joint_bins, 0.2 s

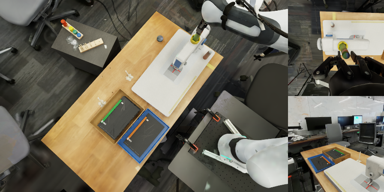R joints -24 16 -7 -105 2 121 -35, 541 -320 315, 0 0 -100, -6 100 0, 41. Camera 454 226 1007, 12 -14 -98, -76 -65 0

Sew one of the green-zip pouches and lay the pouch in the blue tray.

128 127 128 128 128 127 129 133
